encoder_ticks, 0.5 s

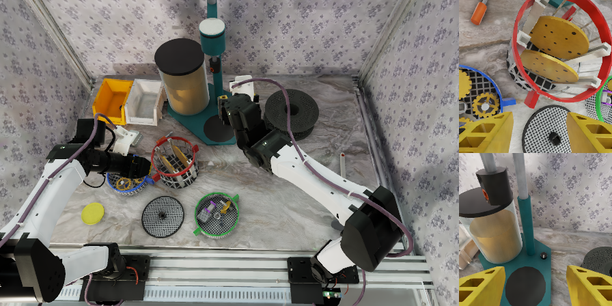R joints 42 90 74 -5 30 13, 411 -51 290, 94 16 -31, 16 -99 -3, 51. L joints -1 72 55 -51 28 14, 270 231 145, 32 -46 -83, -37 -86 34, 43. Camera -84 -49 877, 48 2 -88, 1 -100 -2
2522,3073,2885,1995,2390,2192,51,2039,2872,2669,1462,2369,2209,43

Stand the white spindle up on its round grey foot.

2280,2969,2911,1436,2085,2246,52,2222,2707,2331,1758,2584,2636,44
